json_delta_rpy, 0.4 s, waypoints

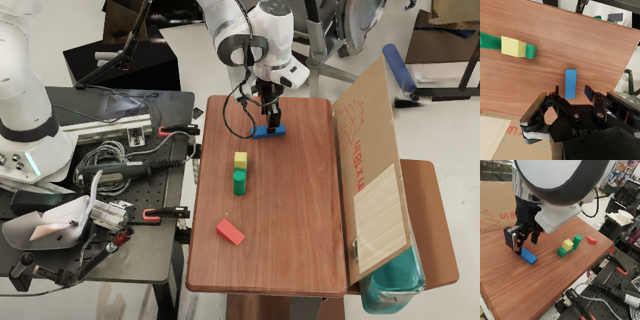R 538 166 47, -1 -1 -100, -25 97 -1, 66. Camera 546 -842 1080, -5 64 -76, 100 8 0

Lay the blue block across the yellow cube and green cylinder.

{"arm": {"position": {"x": 0.7, "y": 1.7, "z": -32.0}, "rotation": {"roll": 0.8, "pitch": -0.3, "yaw": 0.0}}}
